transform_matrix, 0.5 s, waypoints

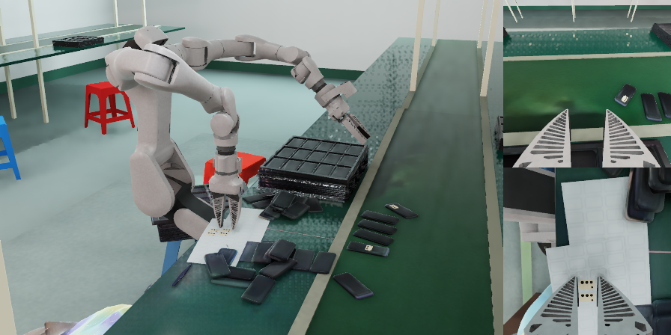R 339 -187 23, 0 0 -100, 100 3 0, 34. L 675 336 194, 71 -4 -70, -6 -100 0, 60. Camera 953 -1671 799, -32 88 -34, 94 34 0
right matrix: -0.029 1.000 0.003 0.339 1.000 0.029 -0.004 -0.187 -0.004 0.003 -1.000 0.023; gripper: 0.034
left matrix: 0.702 -0.060 0.709 0.675 -0.044 -0.998 -0.040 0.336 0.710 -0.003 -0.704 0.194; gripper: 0.060

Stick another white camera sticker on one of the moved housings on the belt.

right matrix: -0.038 0.999 0.006 0.338 0.999 0.038 -0.010 -0.187 -0.010 0.006 -1.000 0.017
left matrix: 0.703 -0.061 0.709 0.675 -0.044 -0.998 -0.042 0.337 0.710 -0.002 -0.704 0.195
